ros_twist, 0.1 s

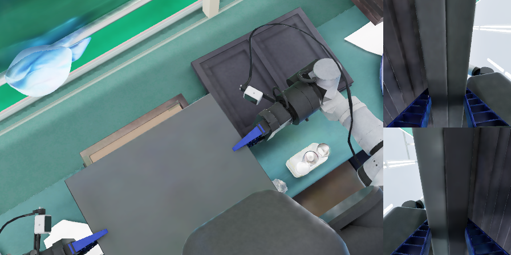R 263 -174 226, 0 100 -1, -1 -1 -100, 47. L 259 183 222, 0 -100 1, 0 1 100, 47. Camera 146 22 1124, 23 -15 -96, -53 -85 0

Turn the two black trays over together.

right_twist: {linear: {x: 0.004, y: 0.001, z: -0.003}, angular: {x: 0.00, y: 0.00, z: 0.00}}
right_gripper: {position: 0.060}
left_twist: {linear: {x: 0.005, y: 0.007, z: 0.003}, angular: {x: 0.02, y: -0.02, z: -0.01}}
left_gripper: {position: 0.060}
